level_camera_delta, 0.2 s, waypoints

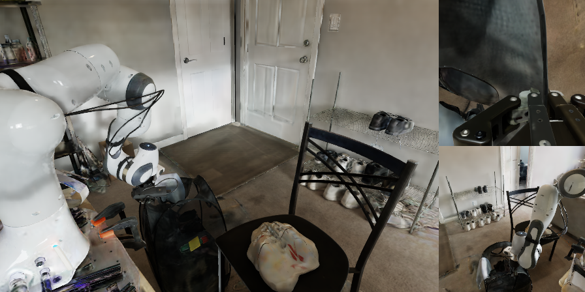R -375 780 977, -21 97 15, -94 -16 -31, 6. Camera 567, -1 44 90, 100 3 0

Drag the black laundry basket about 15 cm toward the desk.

R500501501500500499540
